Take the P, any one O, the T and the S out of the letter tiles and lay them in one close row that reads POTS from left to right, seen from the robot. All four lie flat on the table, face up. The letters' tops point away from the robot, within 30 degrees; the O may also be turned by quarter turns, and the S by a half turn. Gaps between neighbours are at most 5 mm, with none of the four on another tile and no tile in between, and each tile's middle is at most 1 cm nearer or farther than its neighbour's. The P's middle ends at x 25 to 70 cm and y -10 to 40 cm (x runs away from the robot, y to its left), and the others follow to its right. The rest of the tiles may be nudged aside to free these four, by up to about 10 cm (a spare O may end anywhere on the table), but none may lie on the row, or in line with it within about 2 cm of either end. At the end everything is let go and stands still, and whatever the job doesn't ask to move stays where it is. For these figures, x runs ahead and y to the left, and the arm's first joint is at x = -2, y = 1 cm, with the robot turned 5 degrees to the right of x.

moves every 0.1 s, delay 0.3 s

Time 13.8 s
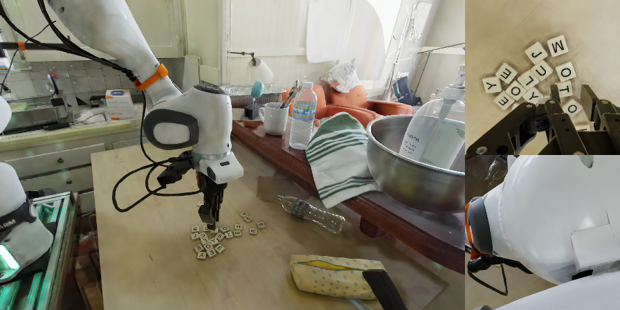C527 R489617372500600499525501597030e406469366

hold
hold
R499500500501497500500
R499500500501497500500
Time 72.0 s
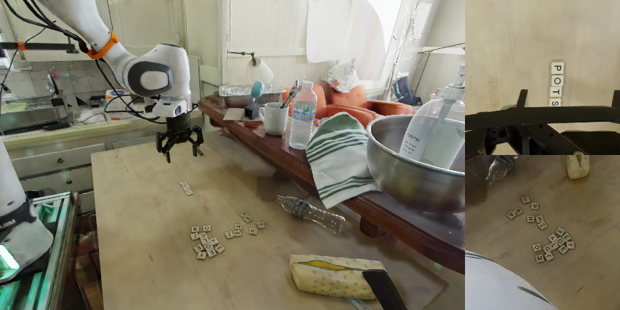C527 R460598427500600500587500550088e384461369

R496497500
R496498500
R496499500
R497501500
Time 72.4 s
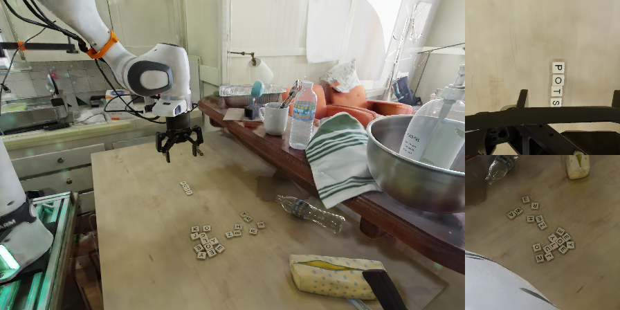C527 R460597427500600499587500550088e384461368

R498501500
hold
hold
hold
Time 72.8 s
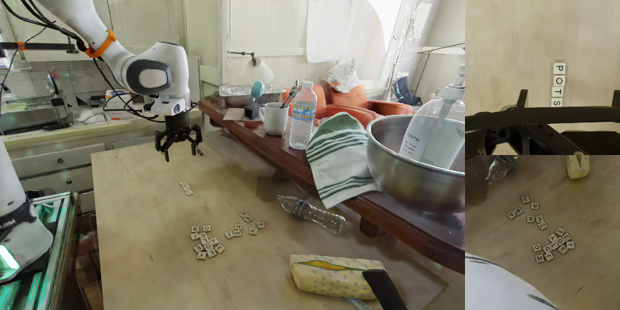C527 R459597427500600500587501550088e383461368

hold
hold
hold
hold
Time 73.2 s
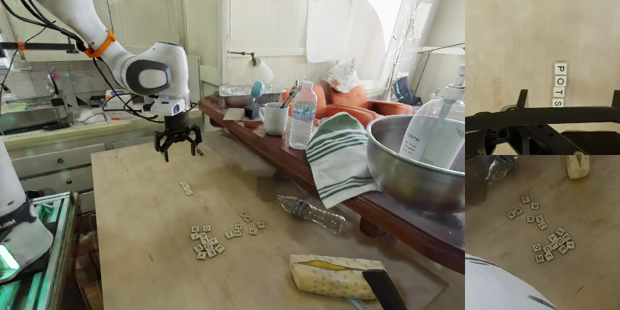C527 R458597427500600499587501550088e383461368

hold
hold
hold
hold
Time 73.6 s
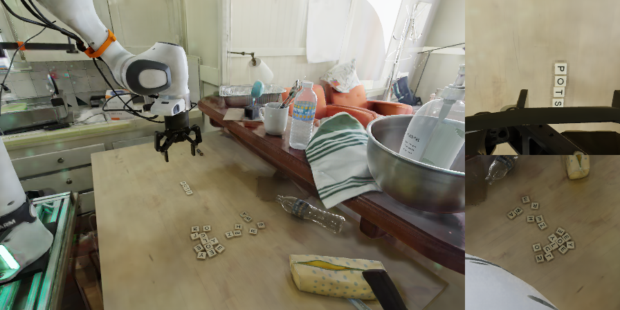C527 R459597427500600499587501550088e383461368

hold
hold
hold
hold
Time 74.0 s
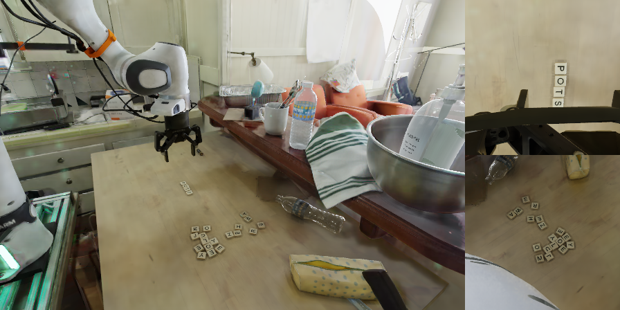C527 R459597427500600499587501550088e383461368

done
